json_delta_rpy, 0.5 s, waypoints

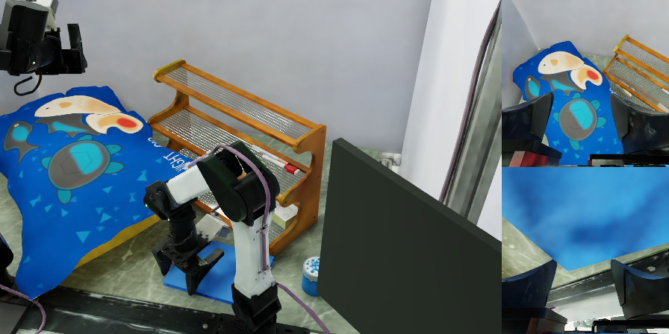R 116 -92 21, 5 -7 -100, -51 -86 4, 87. L 296 199 456, 95 10 -30, 13 -99 5, 88. Camera -710 -437 1030, 77 17 -61, 21 -98 0

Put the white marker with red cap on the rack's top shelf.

{"right": {"position": {"x": 8.2, "y": -4.2, "z": 3.4}, "rotation": {"roll": 1.0, "pitch": -1.3, "yaw": 0.1}}, "left": {"position": {"x": 0.0, "y": 0.2, "z": 0.2}}}
